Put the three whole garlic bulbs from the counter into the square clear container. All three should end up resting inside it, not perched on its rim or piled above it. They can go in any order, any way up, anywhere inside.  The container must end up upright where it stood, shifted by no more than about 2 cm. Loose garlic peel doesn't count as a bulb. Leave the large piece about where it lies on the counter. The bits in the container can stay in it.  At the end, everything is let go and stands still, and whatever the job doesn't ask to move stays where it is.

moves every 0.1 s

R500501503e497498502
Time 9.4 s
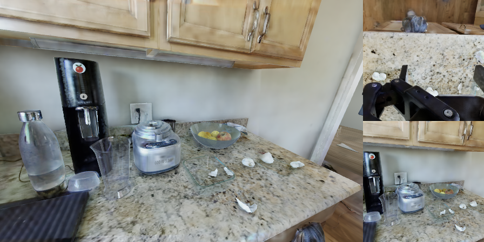C518 R620521330494600498408494461088e681437226

R501505513500500499500e490492509
R503511527501501498500e480483521
R506519545502501497500e467473536
R510528561502501496500e455466554
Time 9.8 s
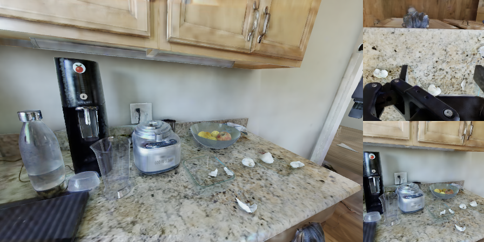C518 R620525336494600500407495463088e676433232

R515538574501500494500e447462573
R520549582500500493500e444463591
R524560586499499493500e446469607
R528571585498498494500e453479618
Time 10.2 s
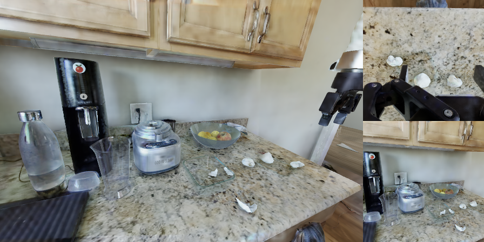C518 R626538356499600502407500464088e663425252

R531579580498497496500e462491624
R532584573498497497500e473504624
R532585563498497499500e484514617
R530581553498497500500e493522606
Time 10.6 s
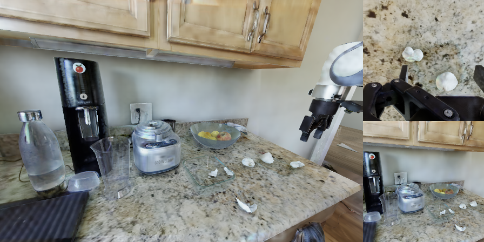C518 R634559373501600501407501464088e655423280

R528572543498497500500e500526590
R523558533e504525570
R514539524e506519548
R506521517e504512527
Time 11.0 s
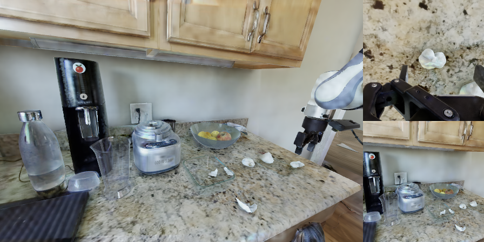C518 R642579382501600498407500463088e655430303

R501507512502498501500
R500499509502498501500
R501496507
R502496506
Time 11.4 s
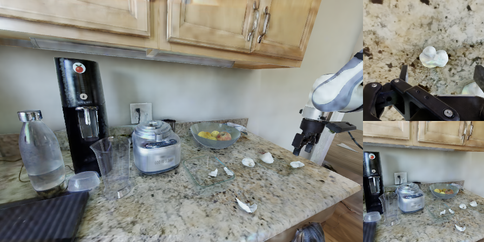C518 R642581384500600499407499462088e655431306

R502497505
R502497504
R501498502
hold
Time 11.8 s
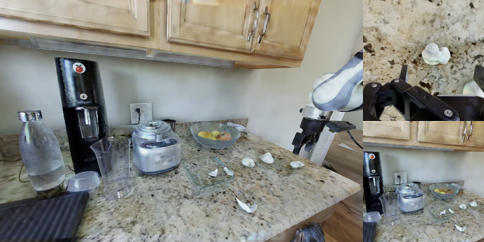C518 R642580385500600499408499462088e656431306

hold
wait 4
R500514499
R499525498
R499528498
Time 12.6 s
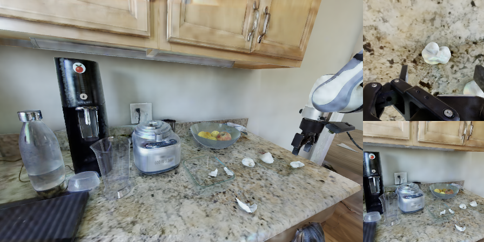C518 R642582385499600500408499461088e656432308

R499533497
R500532498
R500529499
R500526500
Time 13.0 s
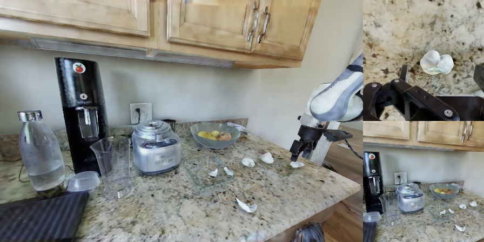C518 R642590384498600500408498462088e656435313

R501521501
R501518502
R501516503
R501515503
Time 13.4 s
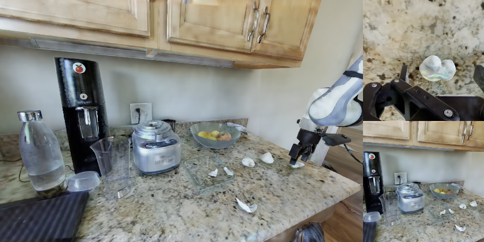C518 R642594384498600500408498461088e656437317

R502515503
R502516503
R502514503
R501511502
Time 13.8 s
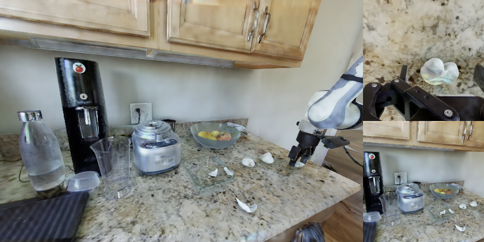C518 R642596384498600500408498462088e656439318

R501509502
R501507502
R501506502
R501506502500500498460
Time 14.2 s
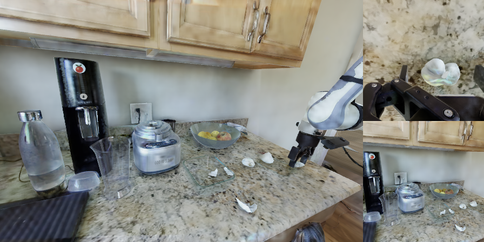C518 R642597384498600500408498461088e656439319

R500505502500500498460
R499504501500500499460
R499502501500501499460
R500501500500501500460
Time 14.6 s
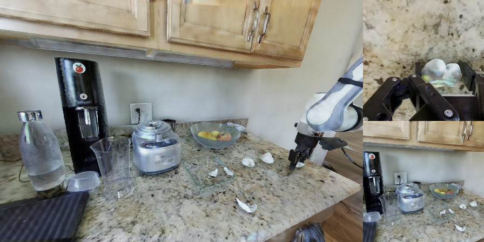C518 R642598384500600500408500461053e655440320

R501499500500501500460
R501499499500500500460
R501499499500500500460
R501499499500500500460
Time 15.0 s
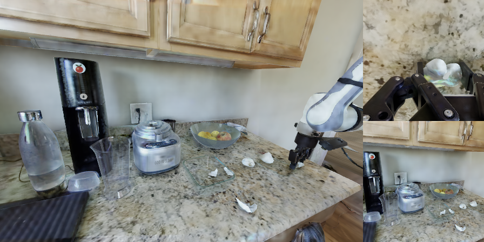C518 R642598385500600500408500461051e655440319

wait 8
R500482499
R500465499
R497441497
R494423493
R475424484
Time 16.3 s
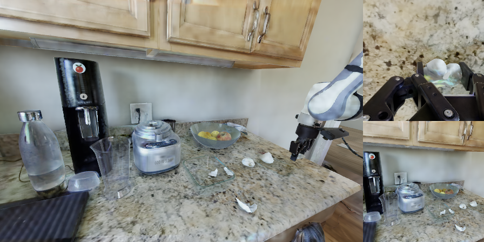C518 R641586387501600501408501461051e655434312

R456431475
R446454469
R444474468
R447488470497501501490
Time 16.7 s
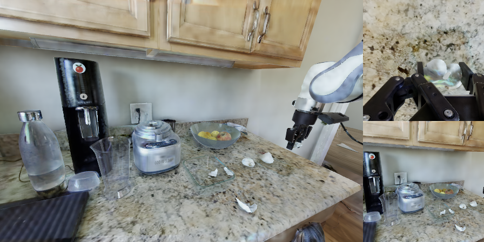C518 R629572383501600502408502460051e653428299

R460495476497501502490
R462497479497501501490
R460496480498501501490
R454496479
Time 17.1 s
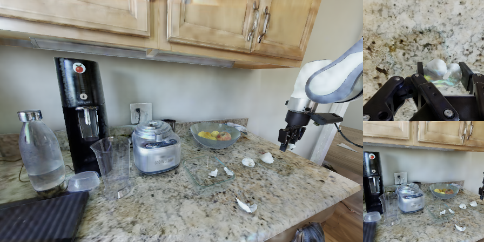C518 R616572377501600502408501460051e650428297

R460495481
R459495482
R459495484
R454494484
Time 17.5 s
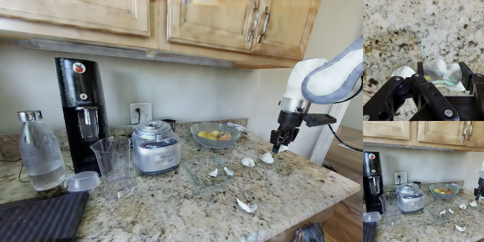C518 R604571372500600501408501460051e647428296

R461495487
R459496487
R458497487
R453498486
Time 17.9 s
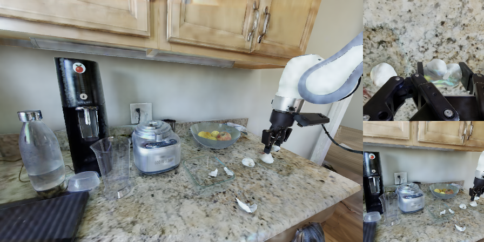C518 R592570368500600503408501461051e645428295

R460500488497500500490
R458500487497500500490
R457501487497500499490
R452501486497500499490
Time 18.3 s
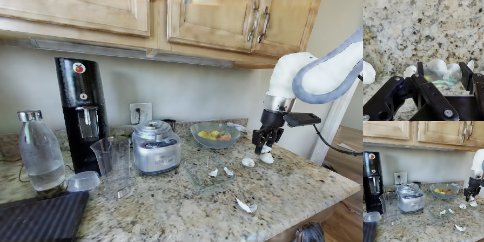C518 R581569364499600503408500460051e642429296

R458501487497500499490
R457501487497500499490
R456501487497500499490
R452501486497500499490
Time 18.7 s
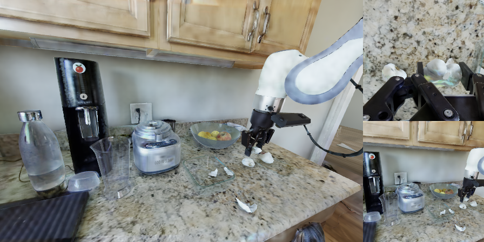C518 R569569360499600502408500460051e639430298

R459501487497500499490
R457501486497500498490
R456501486497500498490
R451501485497500498490
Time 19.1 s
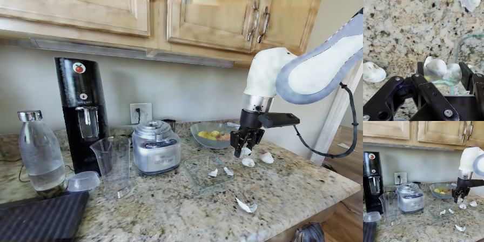C518 R558569357499600502408500460051e635432300

R458502487497500499490
R457505487
R456508487
R452510485498500498490
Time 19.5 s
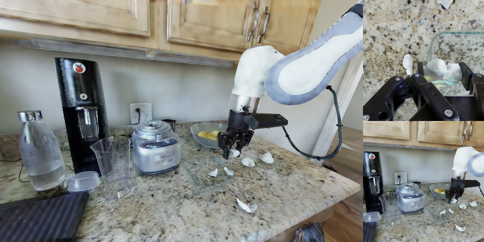C518 R546569353498600502408499460051e630435302

R460509487498500498490
R467522489497500498490
R475533493497500498490
R479543496498500498490
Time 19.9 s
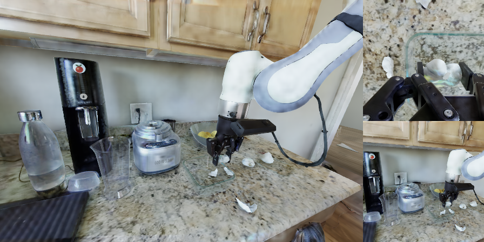C518 R538574349499600501408500460051e625440306

R483536498
R486536499
R489532500
R492530501
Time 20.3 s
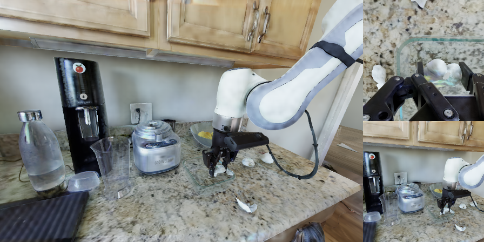C518 R536584349500600500408500460051e620446310

R493528501
R492521501
R492518500
R492515500
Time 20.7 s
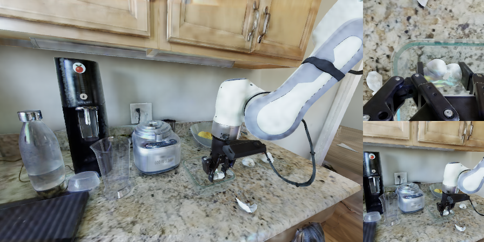C518 R536590349500600500408500460051e618449312

R493514500
R493513500
R493513500
R493513500
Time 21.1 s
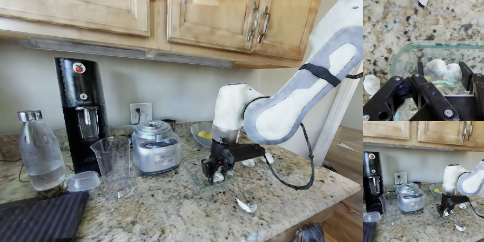C518 R536593349500600500408500460051e617450313

R493513500
R493510499
R493507499
R493505500
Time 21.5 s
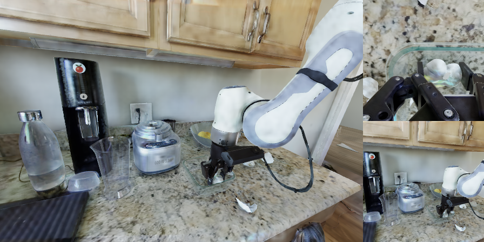C518 R536595349500600500408500460051e616452314

R494504500
R494504500
R495504499
R496503499
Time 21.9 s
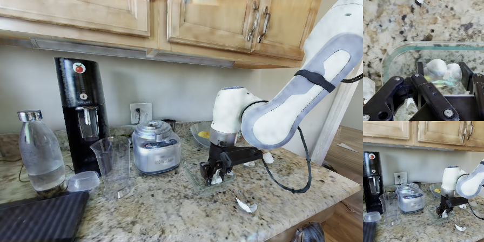C518 R535596349500600500408500460051e615452314

R498502500
hold
hold
hold
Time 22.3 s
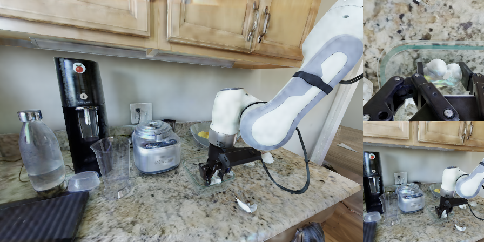C518 R534596349500600500408500460051e614453314

hold
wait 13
R501499499499500500514
R501498499499500500512
R501498499499500500512
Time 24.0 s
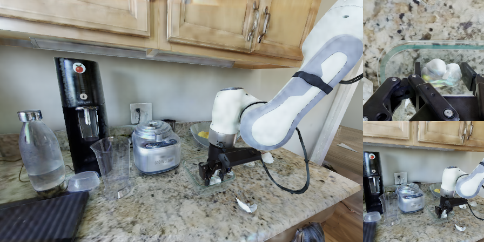C518 R534596349500600500408500460060e615453314

R501498499499500500505
R501483499
R501468499
R504446500
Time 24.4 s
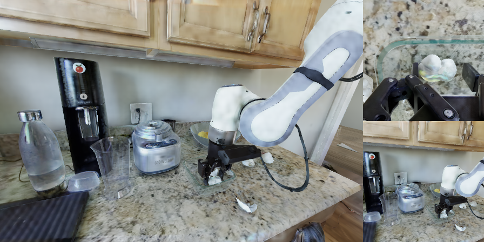C518 R533592350499600500408499461062e616451313

R507430499
R521436504500500498500
R533449509
R543464513500501498500
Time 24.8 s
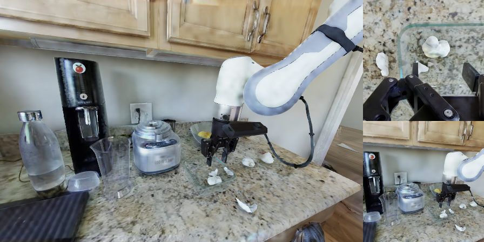C518 R536575353499600501408499462062e623442308

R536481509
R537492510499501499526
R538498511498501499526
R542501514499502499523
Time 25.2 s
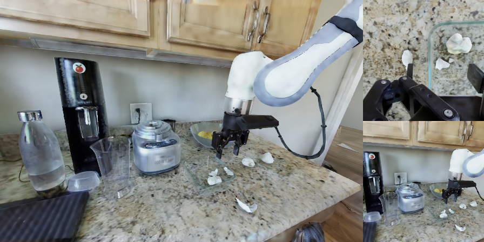C518 R546572357500600500407500463074e628438306

R534500513499501500514
R534500515500501501505
R535499517500501501500
R539500520501502501500
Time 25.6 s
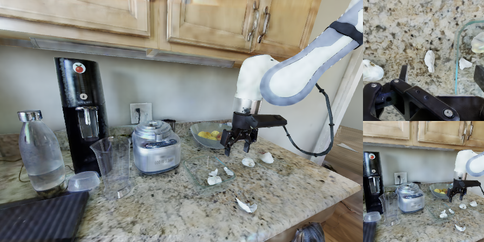C518 R558573363501600499406501466088e633436306

R532500517
R533500517
R534500518501501502500
R538500520
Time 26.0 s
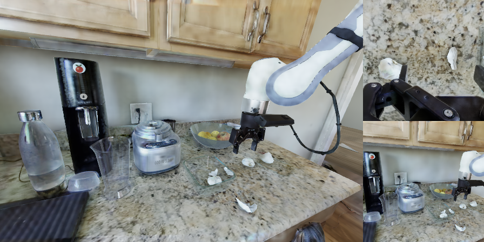C518 R568573369501600499405501468088e636435307

R532500517501501501500
R533500518501501501500
R533500519501502501500
R537500521
